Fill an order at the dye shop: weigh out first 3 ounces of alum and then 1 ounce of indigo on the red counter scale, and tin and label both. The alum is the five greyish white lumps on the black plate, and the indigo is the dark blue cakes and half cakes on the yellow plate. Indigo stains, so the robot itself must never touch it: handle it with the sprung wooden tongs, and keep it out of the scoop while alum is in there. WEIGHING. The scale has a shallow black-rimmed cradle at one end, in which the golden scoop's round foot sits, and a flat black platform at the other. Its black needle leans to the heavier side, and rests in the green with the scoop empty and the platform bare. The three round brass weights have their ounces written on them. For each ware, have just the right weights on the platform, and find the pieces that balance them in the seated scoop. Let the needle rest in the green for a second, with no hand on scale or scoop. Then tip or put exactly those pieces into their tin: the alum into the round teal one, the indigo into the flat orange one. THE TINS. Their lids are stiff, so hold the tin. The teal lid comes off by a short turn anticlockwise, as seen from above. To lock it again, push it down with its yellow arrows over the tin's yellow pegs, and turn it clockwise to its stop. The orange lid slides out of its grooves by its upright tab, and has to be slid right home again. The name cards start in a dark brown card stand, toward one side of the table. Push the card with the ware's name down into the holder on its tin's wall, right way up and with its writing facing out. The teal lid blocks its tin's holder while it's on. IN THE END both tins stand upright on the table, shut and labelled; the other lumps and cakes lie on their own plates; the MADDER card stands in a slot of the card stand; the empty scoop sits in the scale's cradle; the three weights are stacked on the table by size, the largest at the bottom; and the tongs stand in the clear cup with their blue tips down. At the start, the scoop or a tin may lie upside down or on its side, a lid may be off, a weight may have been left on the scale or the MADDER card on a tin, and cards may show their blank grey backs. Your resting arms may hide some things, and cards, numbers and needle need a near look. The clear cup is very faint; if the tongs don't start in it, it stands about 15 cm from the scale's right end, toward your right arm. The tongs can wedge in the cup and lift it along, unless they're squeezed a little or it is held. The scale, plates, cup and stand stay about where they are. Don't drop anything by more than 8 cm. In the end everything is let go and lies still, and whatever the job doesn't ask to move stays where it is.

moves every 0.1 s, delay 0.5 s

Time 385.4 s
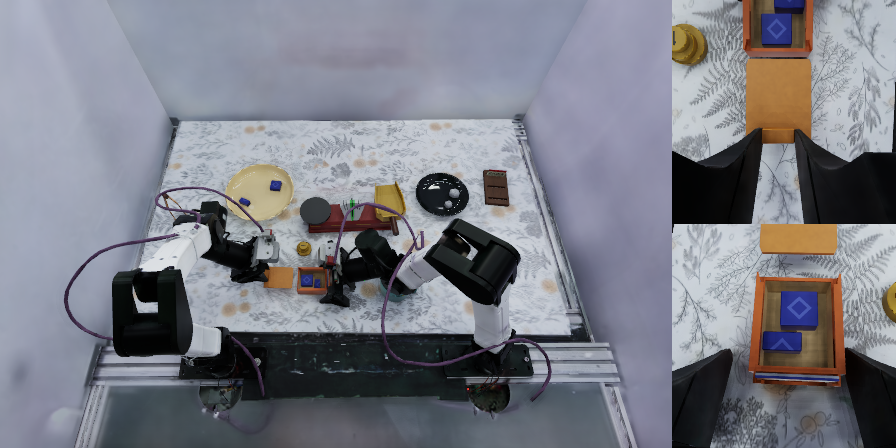C560 R483737342409541496496500600089 L454725344571571500500500400025

R500500501500500500460
R500500501500500500460
R502503499
R505506497499500499490
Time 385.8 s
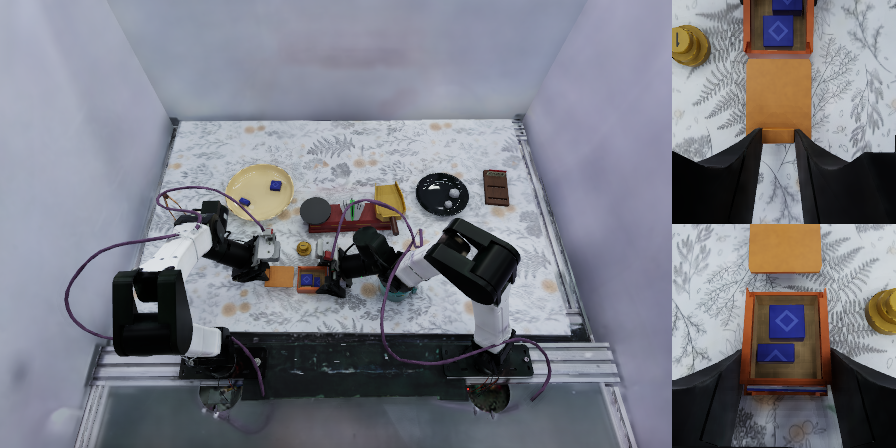C560 R482735344408539499499500600064 L455725344571571501501500400025

R505506497
R505506496
R505506496
R505506497
R505506496
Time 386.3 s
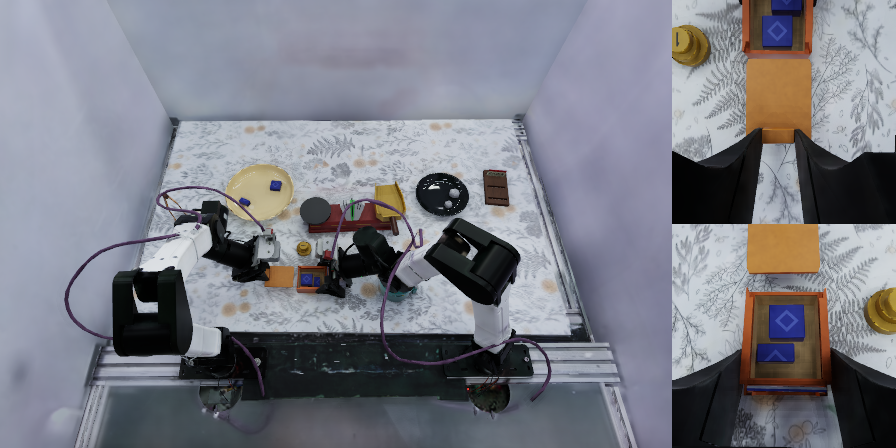C560 R482735345408539499499500600064 L455725344571571501501500400025

R505506496
R505506496
R505506496
R505506497
R504506497
R504506497
R503506496498499498490
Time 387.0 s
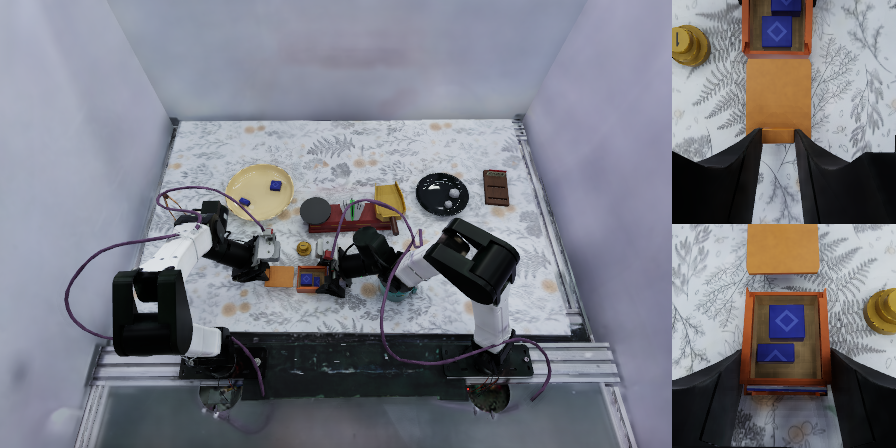C560 R482735345408539500500500600064 L455725344571571501501500400026

R503505497498499498490
R503505497498499498490
R503505497498499498490
R503505496498499498490
